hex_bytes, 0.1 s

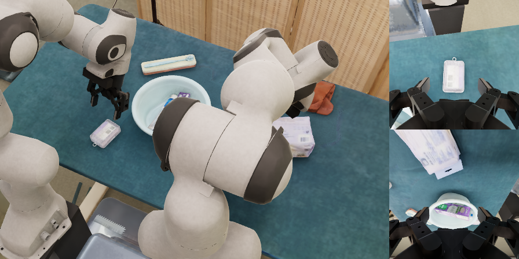R 155 1019 780, -44 87 21, -43 0 -90, 85. L -277 1140 855, -26 90 -35, -82 -1 58, 85. Camera 1256, 0 82 57, 100 0 0

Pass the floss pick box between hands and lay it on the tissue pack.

8037FC7FA80080080000B7F3803812800800800000
